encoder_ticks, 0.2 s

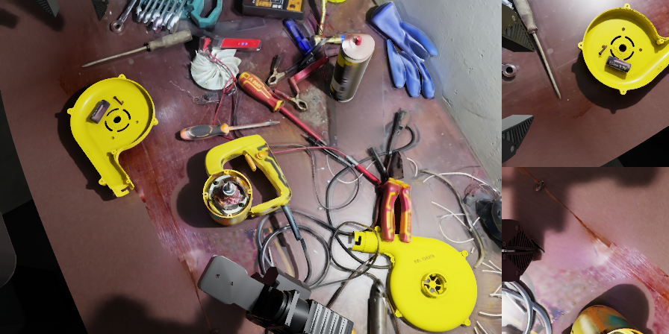R joints -5 -74 29 -119 7 1 77, 286 -257 17, -18 26 -95, 83 55 -1, 2. L joints -95 96 -105 -133 1 3 -81, 252 317 126, -10 -14 -99, -82 57 1, 79. Camera 275 -280 778, 15 27 -95, 87 -49 0
1988,1212,2380,696,2125,2055,2924,2,967,3145,854,533,2057,2078,1121,79

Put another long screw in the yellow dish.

1991,1200,2377,673,2119,2076,2922,0,967,3146,854,533,2057,2076,1121,79
